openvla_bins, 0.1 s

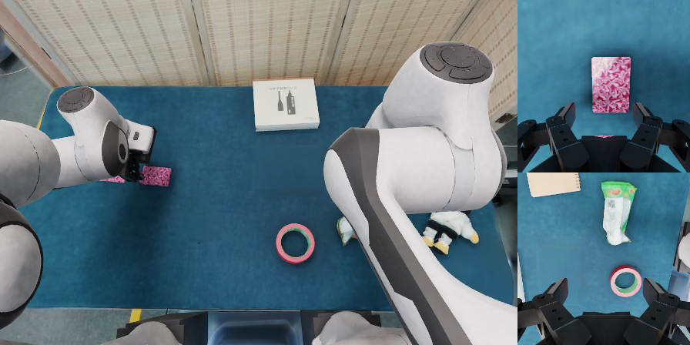R 205 12 613, 2 38 92, 7 92 -38, 85. L -332 -23 885, 4 35 93, -10 93 -35, 68. Camera 882, -2 -36 -93

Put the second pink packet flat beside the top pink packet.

128 128 128 128 128 128 255 130 128 128 128 128 128 203
